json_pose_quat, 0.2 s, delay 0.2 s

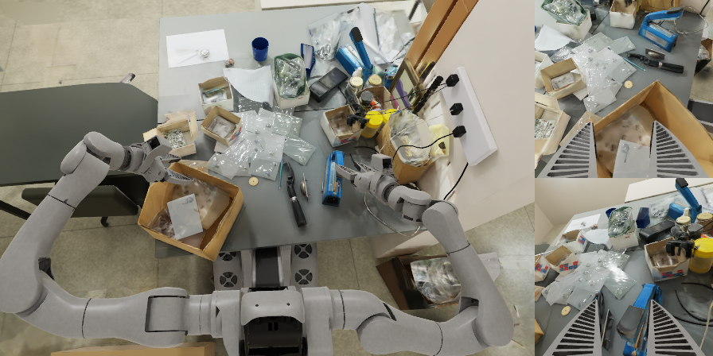R 477 -293 263, 67 31 -67, 19 -95 -25, 70. L 448 273 330, 22 -45 -87, -88 -47 2, 83. Camera -12 19 1357, 38 -2 -92, -3 -100 1
{"right": {"position": [0.477, -0.293, 0.263], "rotation": [0.155, -0.913, -0.039, -0.375], "gripper": 0.070}, "left": {"position": [0.448, 0.273, 0.330], "rotation": [0.141, 0.831, -0.494, 0.216], "gripper": 0.083}}

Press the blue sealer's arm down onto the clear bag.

{"right": {"position": [0.476, -0.293, 0.268], "gripper": 0.072}, "left": {"position": [0.448, 0.274, 0.335], "gripper": 0.084}}
